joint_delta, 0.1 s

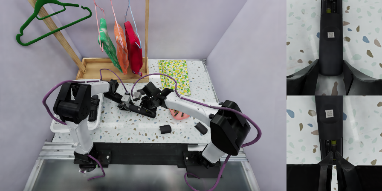R joints 44 109 74 -34 -10 -26, 273 -11 50, 12 39 -92, 95 -32 -1, 4. L joints -11 122 72 -52 62 103, 303 110 21, -27 -86 -44, -96 29 1, 46. Camera 29 26 703, 47 0 -88, 1 -100 0

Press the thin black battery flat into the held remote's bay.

R499486484495514499499 L500500500500500500454
